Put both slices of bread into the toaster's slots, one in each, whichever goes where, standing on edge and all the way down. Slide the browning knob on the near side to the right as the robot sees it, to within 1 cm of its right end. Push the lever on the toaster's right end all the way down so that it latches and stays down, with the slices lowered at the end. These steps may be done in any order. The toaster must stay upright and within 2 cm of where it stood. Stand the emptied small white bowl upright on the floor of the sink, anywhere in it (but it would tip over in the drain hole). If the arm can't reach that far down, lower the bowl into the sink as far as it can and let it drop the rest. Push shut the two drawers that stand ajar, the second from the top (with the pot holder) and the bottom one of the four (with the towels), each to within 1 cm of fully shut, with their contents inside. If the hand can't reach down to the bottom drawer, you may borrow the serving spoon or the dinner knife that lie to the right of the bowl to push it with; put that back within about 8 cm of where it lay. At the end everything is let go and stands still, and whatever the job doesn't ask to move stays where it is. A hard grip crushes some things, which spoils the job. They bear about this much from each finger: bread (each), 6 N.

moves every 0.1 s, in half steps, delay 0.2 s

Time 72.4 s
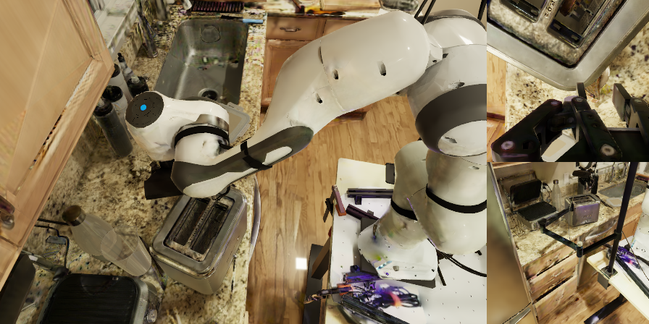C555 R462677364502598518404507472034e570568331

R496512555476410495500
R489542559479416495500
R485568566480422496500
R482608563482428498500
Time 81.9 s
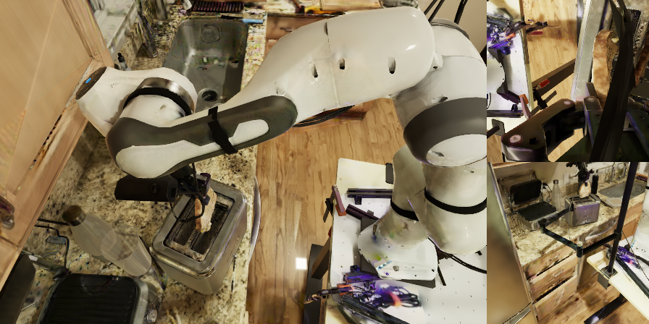C555 R478659332541591488414542528015e567570328

R506500500
hold
R496502498
R493504498
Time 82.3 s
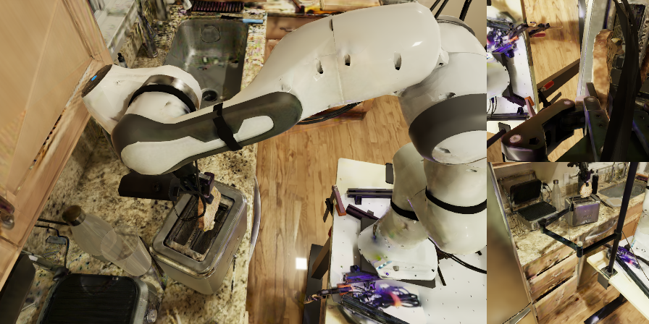C555 R480658332541590488415543531015e568569328

R493504498
R494502500
R496502501
hold
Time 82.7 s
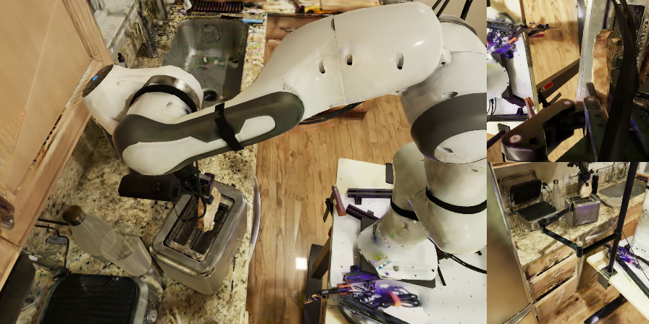C555 R480658332540591488415542531015e568569328

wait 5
R497524500
R497544497
R497568497
R499582496
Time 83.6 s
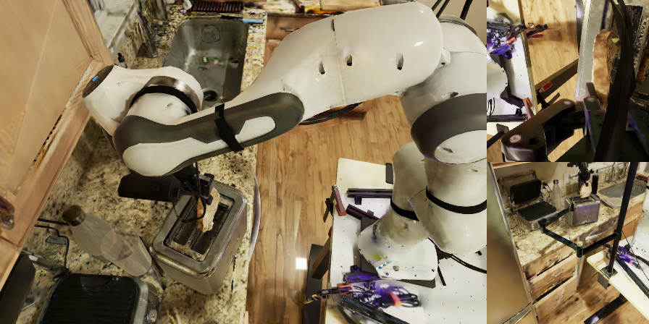C555 R479660332539591488414541531015e567569328

R500588497
R500588497
R500586497
R499584496
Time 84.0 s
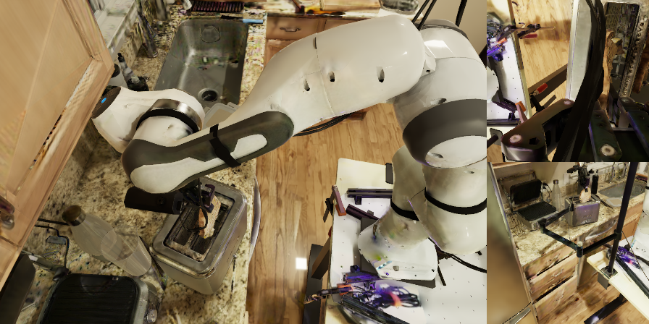C555 R479674332540591489415541533015e564571327

R500568494
R500552494496496501500
R499528493496496501500
R499512493496496501500
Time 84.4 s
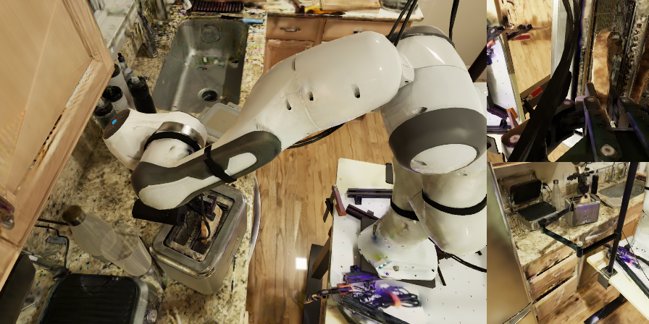C555 R479684332540591490415541533015e562573327

R499502493496496501508
R497500494494496500508
R499500493494496500506
R499500493494496500500
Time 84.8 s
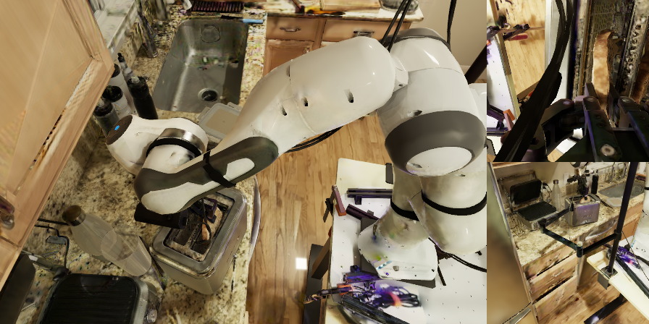C555 R479685332540591490415541533023e561573326

R499500496
hold
hold
hold
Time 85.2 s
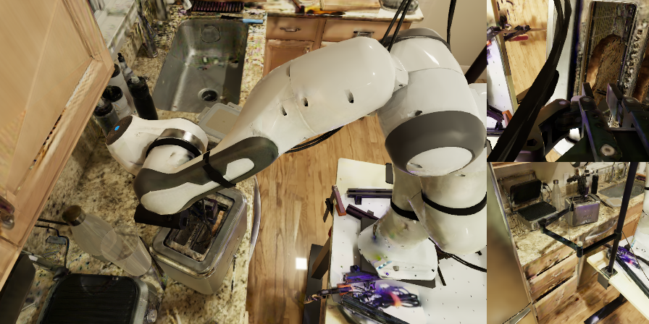C555 R479685331540591489414541531022e561573326

hold
hold
hold
hold
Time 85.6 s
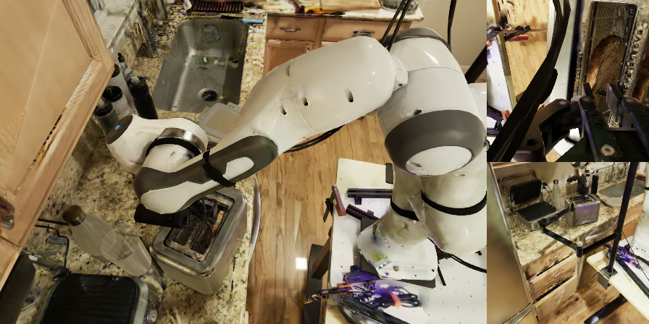C555 R479686331540591488414541531022e561573327

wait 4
R495466513498502507500
R493436525495504513500
R507436564487508531478
R524444597478514547478
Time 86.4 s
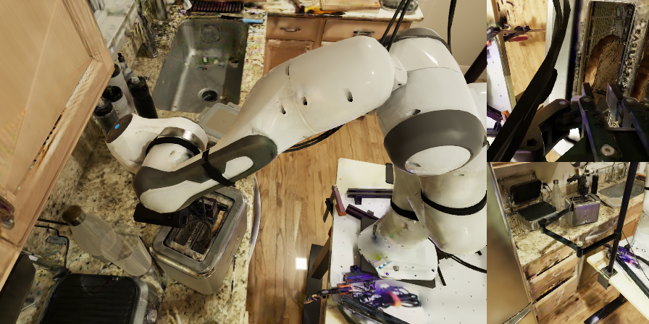C555 R478684332538592488414540531022e563572328

R544466628472518564480
R565486641469520570490
R576508629472518567500
R574524609475516564500
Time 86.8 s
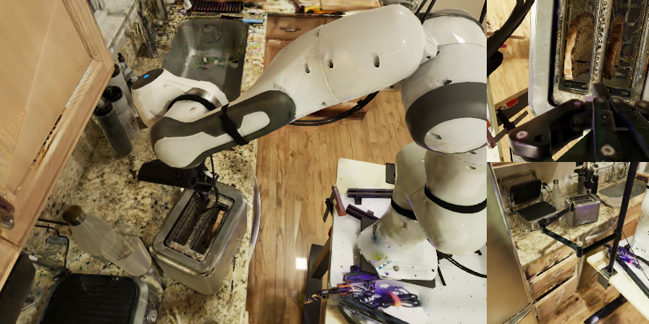C555 R477677351513596475408522534000e573567333

R556552560484510545500
R539578521493506525500
R522588491500502511500
R506590480503500506500
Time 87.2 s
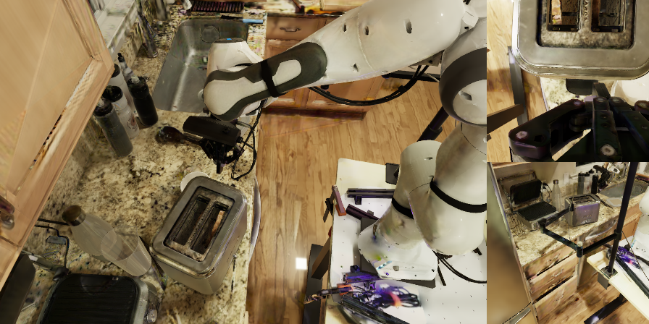C555 R485683367487592463408503540000e583564338

R503566486
R502540493
R502518496
R502504496
